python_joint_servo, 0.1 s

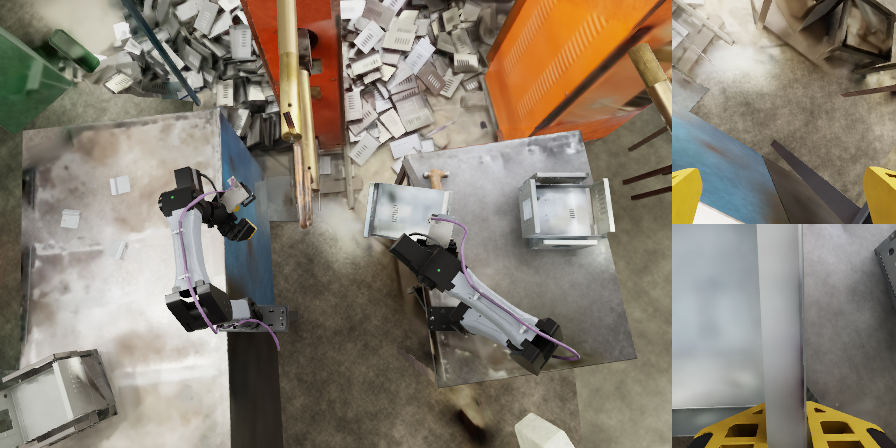R joints 51 68 60 -75 39 57, 205 -226 184, 55 -34 -77, -24 -94 24, 11. L joints 16 90 80 -83 29 63, 271 304 177, 8 -48 -87, -74 -62 27, 80. Camera 23 -6 1257, 21 5 -98, 0 -100 -5
right.servo_j([0.883, 1.184, 1.042, -1.313, 0.687, 0.998])
right.gripper.move(0.011)
left.servo_j([0.274, 1.574, 1.394, -1.452, 0.504, 1.105])
left.gripper.move(0.080)

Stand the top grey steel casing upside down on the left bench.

right.servo_j([1.026, 1.203, 0.994, -1.166, 0.853, 1.072])
right.gripper.move(0.000)
left.servo_j([0.251, 1.619, 1.368, -1.521, 0.561, 1.207])
